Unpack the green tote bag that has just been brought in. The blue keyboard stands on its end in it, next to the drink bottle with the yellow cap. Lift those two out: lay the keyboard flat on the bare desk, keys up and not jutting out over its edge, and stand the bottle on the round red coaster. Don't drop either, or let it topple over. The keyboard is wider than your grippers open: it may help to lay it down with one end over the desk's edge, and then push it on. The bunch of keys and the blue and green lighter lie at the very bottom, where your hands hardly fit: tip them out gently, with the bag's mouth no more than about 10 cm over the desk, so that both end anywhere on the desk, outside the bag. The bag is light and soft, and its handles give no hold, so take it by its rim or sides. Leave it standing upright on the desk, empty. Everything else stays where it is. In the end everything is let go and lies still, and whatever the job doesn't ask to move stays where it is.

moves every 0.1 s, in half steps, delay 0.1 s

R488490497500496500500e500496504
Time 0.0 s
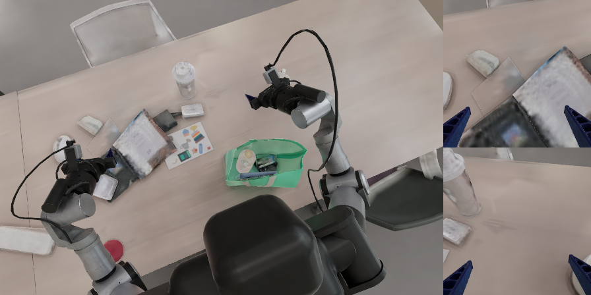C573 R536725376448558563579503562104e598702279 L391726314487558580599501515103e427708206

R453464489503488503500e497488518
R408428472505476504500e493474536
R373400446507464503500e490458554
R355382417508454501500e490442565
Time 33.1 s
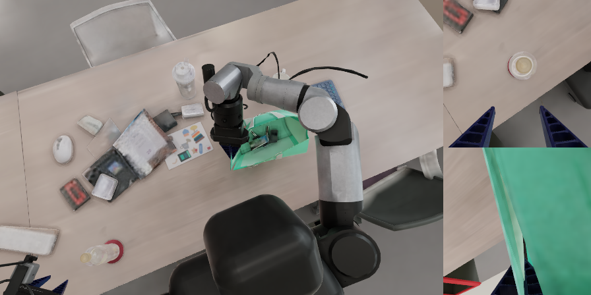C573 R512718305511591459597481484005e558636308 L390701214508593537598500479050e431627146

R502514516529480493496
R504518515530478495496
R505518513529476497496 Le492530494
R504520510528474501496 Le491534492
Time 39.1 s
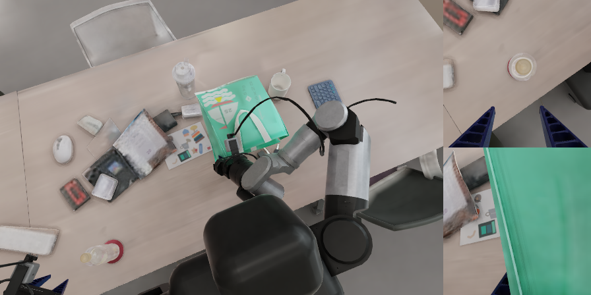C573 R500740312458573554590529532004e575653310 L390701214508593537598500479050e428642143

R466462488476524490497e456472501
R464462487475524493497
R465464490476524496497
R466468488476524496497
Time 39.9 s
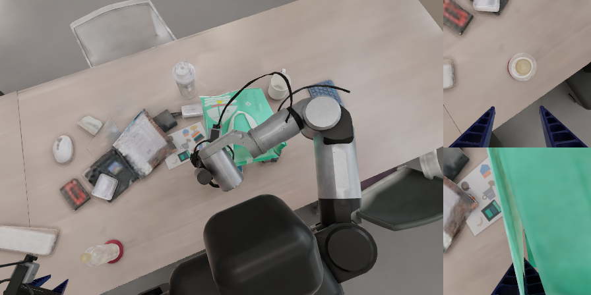C573 R489729305483593531597522488004e559644310 L390701214508593537598500479050e428642143

R467476490473526502497e477478492
R465478490474526504497e479474493
R466478492476526505497
R468482489476526505497
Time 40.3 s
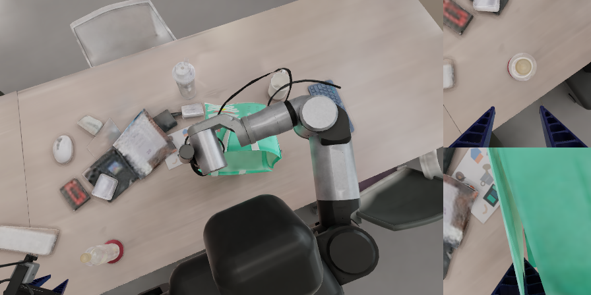C573 R482724302486598515592518466004e556641308 L390701214508593537598500479050e428642143

R466482488475528507497
R469484487475528509497e496490498
R466484488474528511497e499486497
R467484495476528510497
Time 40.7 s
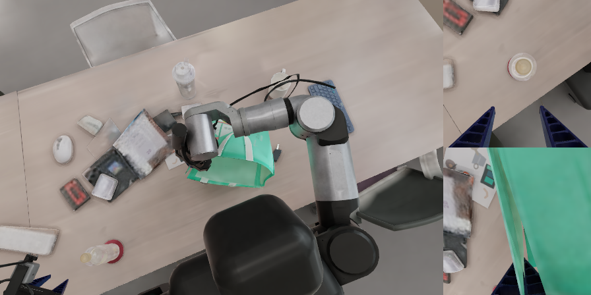C573 R475720298482598499583514445004e554641308 L390701214508593537598500479050e428642143

R469486491476528510497
R467486486474528511497
R465484485474526511497e502496501
R466486488474528511497e503492499
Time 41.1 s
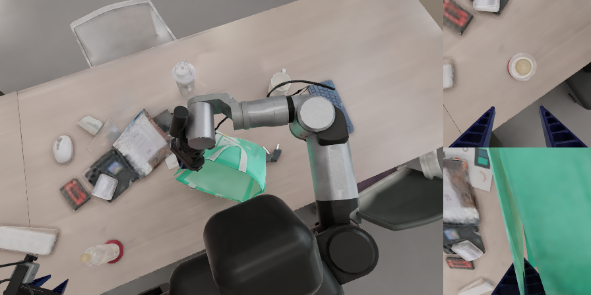C573 R468717295474595485569507428004e555642308 L390701214508593537598500479050e428642143

R467486495478528510497
R469490491477526512497
R469492487476526516497
R469498487479524519497
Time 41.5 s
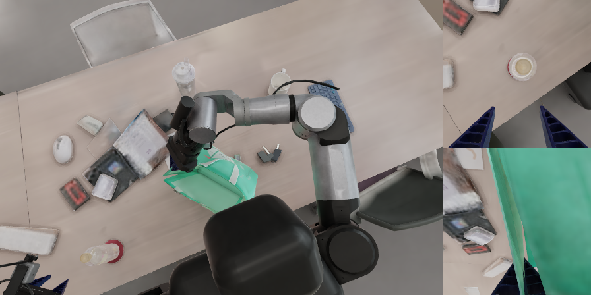C573 R461714293461589475552499415004e556642309 L390701214508593537598500479050e428642143

R470502485482522523497e528514505
R470506485485520526497e531514504
R474512485485520526497
R480518485488516523497
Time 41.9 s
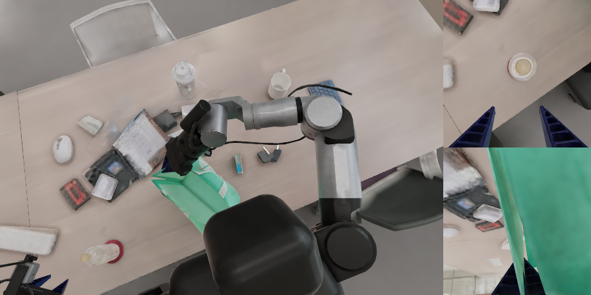C573 R453714291442576472538496408004e562646310 L390701214508593537598500479050e428642143

R483520488491514520497
R489524491497510518497
R497530492500506515497
R500534496502504512497
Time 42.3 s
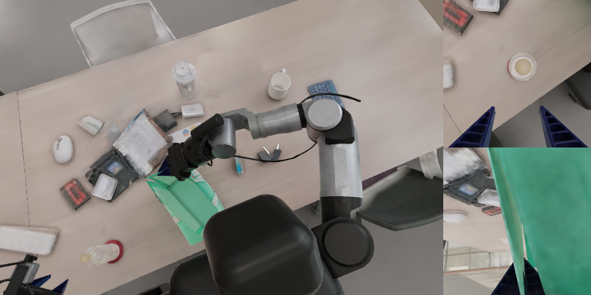C573 R450718290428565476530497405004e566652311 L390701214508593537598500479050e428642143

R502534496502502510497
R502520494
R502508494
R500502496499500502528
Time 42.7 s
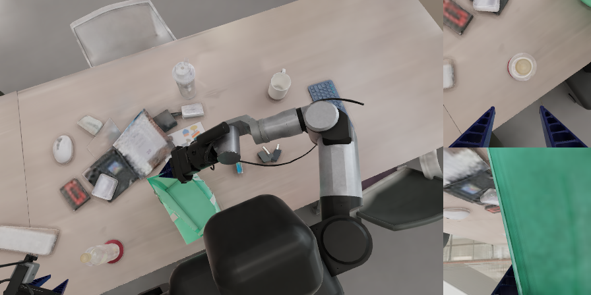C573 R450722290425562478529500404004e567655311 L390701214508593537598500479050e428642143

R502502496499500502528
R501502498498500499519
hold
hold
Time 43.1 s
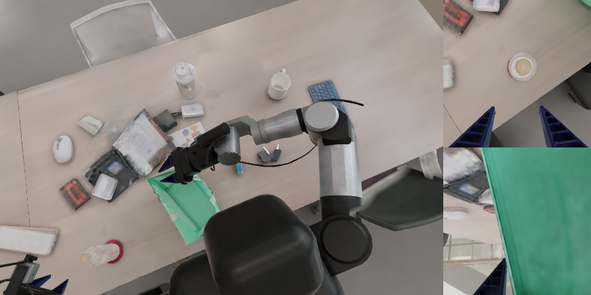C573 R450723289425562477529500404031e567656311 L390701214508593537598500479050e428642143

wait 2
R521482507
R540466513
R549460512
R548460510
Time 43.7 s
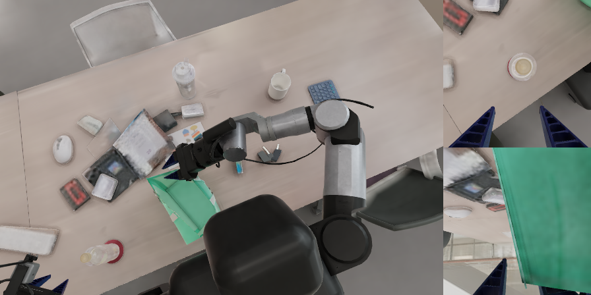C573 R454719291424562478528500404031e572654311 L390701214508593537598500479050e428642143

R548460510
R548460510
R548462510
R547462511
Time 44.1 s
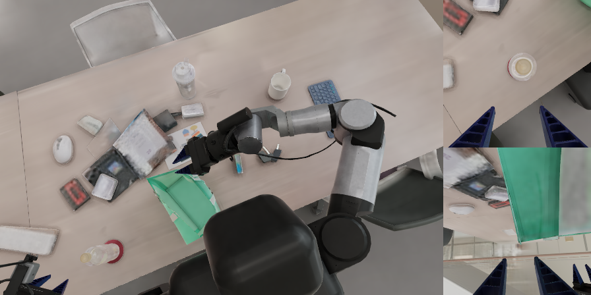C573 R466710294424562478528500404031e585650309 L390701214508593537598500479050e428642143

R549464512e548472484
R549464512e546468483
R530480506
R507492499
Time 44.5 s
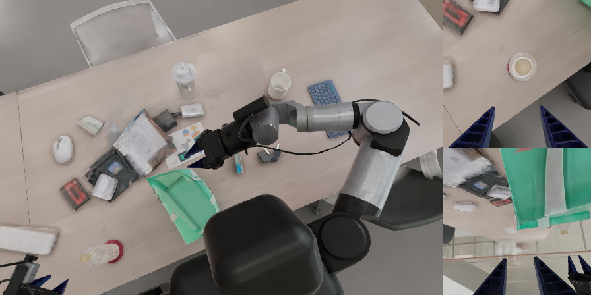C573 R475703297424561478528499404031e595646306 L390701214508593537598500479050e428642143

R500498496
hold
hold
hold
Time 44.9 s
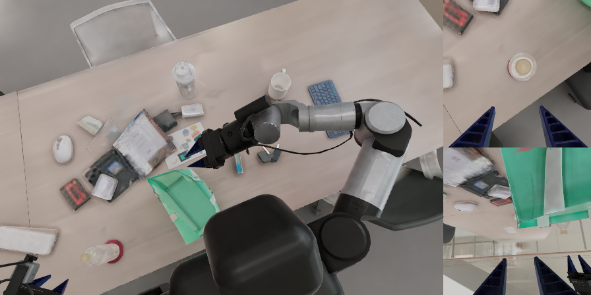C573 R476703297424561478528500404031e595646305 L390701214508593537598500479050e428642143

hold
hold
hold
hold
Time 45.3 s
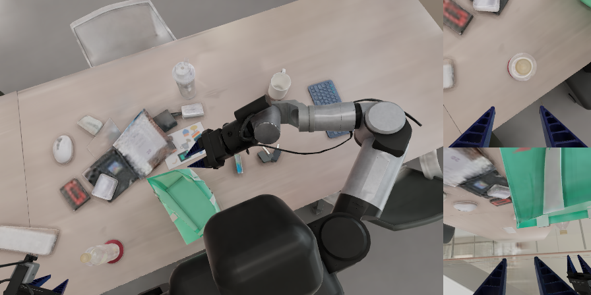C573 R476703297424561477528499404031e595646305 L390701214508593537598500479050e428642143

hold
hold
hold
hold
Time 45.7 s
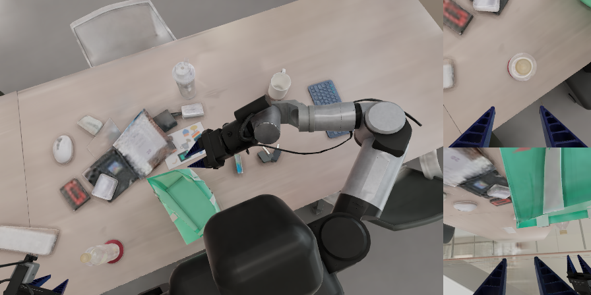C573 R476703297424561477528500404031e595645305 L390701214508593537598500479050e428642143

hold
hold
hold
hold
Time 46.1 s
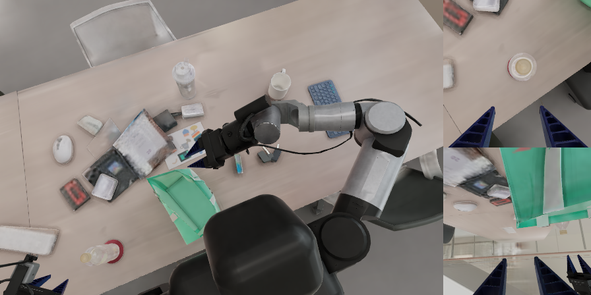C573 R476703297424561477528500404031e595645305 L390701214508593537598500479050e428642143

done
